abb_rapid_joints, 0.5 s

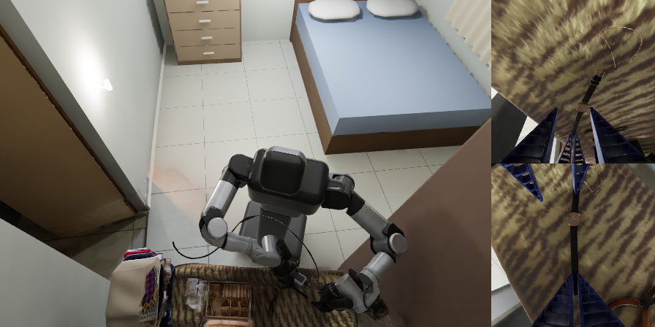R joints -93 -30 94 -105 -55 42 -45, 323 136 49, 21 54 -82, 93 -36 0, 8. L joints -38 67 -28 -103 84 87 -26, 345 250 73, -3 -21 -98, 99 -17 0, 46. Camera 646 -6 1478, -54 -15 -83, -26 97 0
T_ROB_R: MoveAbsJ [-93.1,-29.6,94.0,-105.1,-54.6,42.0,-45.0], vmax, fine, tool0;
T_ROB_R: g_MoveTo 8.4;
T_ROB_L: MoveAbsJ [-38.1,66.9,-28.2,-102.9,84.4,87.5,-26.0], vmax, fine, tool0;
T_ROB_L: g_MoveTo 45.7;

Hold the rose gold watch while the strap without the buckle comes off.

T_ROB_R: MoveAbsJ [-94.5,-27.2,96.0,-98.4,-64.1,35.5,-59.2], vmax, fine, tool0;
T_ROB_R: g_MoveTo 0.0;
T_ROB_L: MoveAbsJ [-37.7,66.2,-29.0,-102.9,83.4,86.7,-26.0], vmax, fine, tool0;
T_ROB_L: g_MoveTo 44.1;
